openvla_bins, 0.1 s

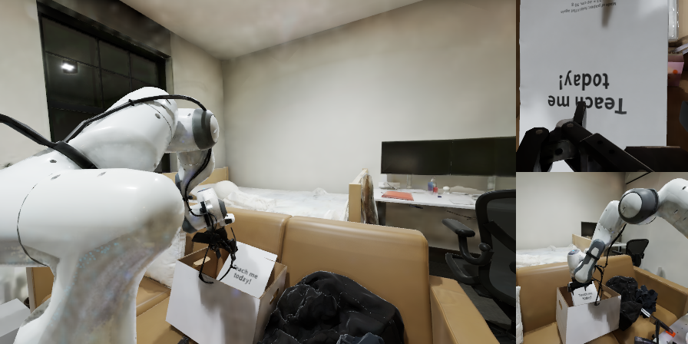R -145 403 958, 24 95 19, -83 10 54, 84. Camera 721, -1 -100 -8

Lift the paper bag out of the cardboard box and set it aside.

129 135 133 128 129 126 255
